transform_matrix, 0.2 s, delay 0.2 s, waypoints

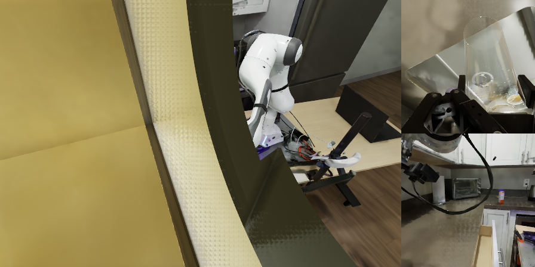R 489 452 365, 17 35 -92, -92 39 -2, 65. Camera 581 812 1088, -15 -69 -71, -98 21 0
matrix: -0.349 -0.922 0.169 0.489 -0.855 0.387 0.345 0.452 -0.383 -0.024 -0.923 0.365; gripper: 0.065

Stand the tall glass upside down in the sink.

matrix: -0.300 -0.946 0.121 0.501 -0.878 0.323 0.353 0.581 -0.373 0.000 -0.928 0.356; gripper: 0.024
